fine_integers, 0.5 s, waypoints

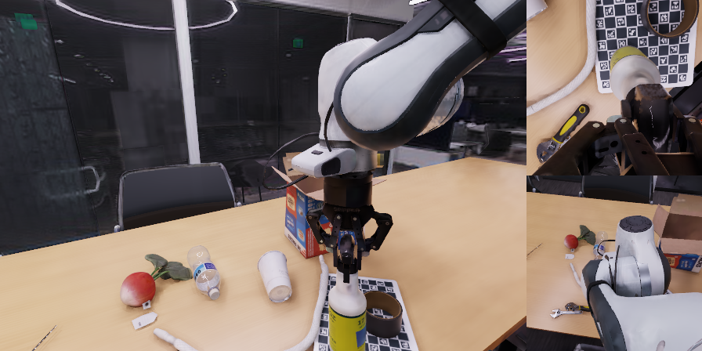R 358 147 222, -5 -5 -100, -70 -71 7, 36. Camera 56 434 501, 88 -38 -29, -40 -92 -2
35772,14680,22179,28469,-11612,-410,3595

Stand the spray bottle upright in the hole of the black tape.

36786,9720,28576,28434,-11673,-422,2
